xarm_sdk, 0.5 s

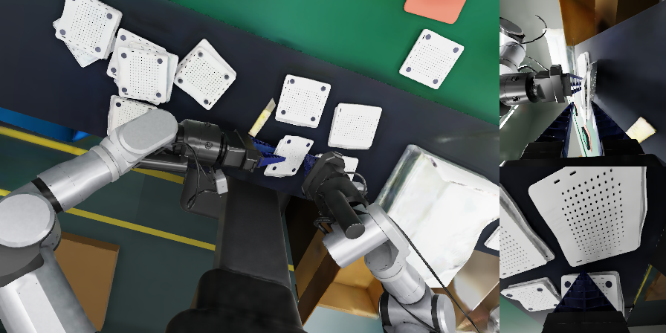R 249 -70 13, 2 13 -99, -99 14 0, 0. L 254 16 71, -5 -94 -33, 1 33 -95, 36. Camera 544 185 767, -43 -15 -89, 32 -95 0
right.set_servo_cartesian([249.4, -69.5, 12.9, 179.9, 7.7, -97.9])
right.set_gripper_position(0)
left.set_servo_cartesian([254.4, 16.2, 70.9, -109.0, -0.1, 177.1])
left.set_gripper_position(296)

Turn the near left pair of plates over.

right.set_servo_cartesian([249.3, -72.1, 13.4, 180.0, 7.9, -97.9])
left.set_servo_cartesian([253.4, 13.0, 59.3, -119.8, 0.0, 176.7])
left.set_gripper_position(154)
